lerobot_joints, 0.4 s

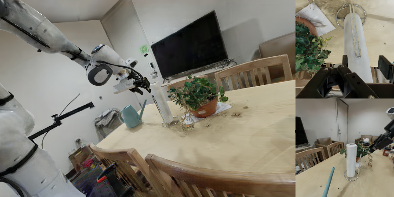R joints -10 1 32 -144 45 178 -49, 555 161 280, 50 23 -84, -42 91 0, 51. Camera 159 -549 426, 47 85 -22, 75 -52 -40
{"j1.pos": -10.3, "j2.pos": 1.0, "j3.pos": 31.9, "j4.pos": -144.0, "j5.pos": 44.6, "j6.pos": 178.2, "j7.pos": -48.9, "grip.pos": 61}

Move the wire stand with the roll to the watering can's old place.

{"j1.pos": -12.7, "j2.pos": 15.1, "j3.pos": 35.2, "j4.pos": -137.0, "j5.pos": 47.3, "j6.pos": 184.8, "j7.pos": -58.2, "grip.pos": 61}
